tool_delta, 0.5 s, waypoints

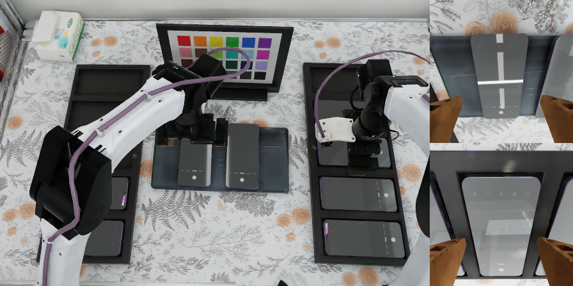R 297 826 367, -2 100 1, 4 -1 100, 88. L -62 799 374, 3 100 3, 100 -3 -4, 97. Camera 863, -2 91 42, 100 2 0

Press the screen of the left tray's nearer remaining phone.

R495500496497498500501 L494500521503498500501
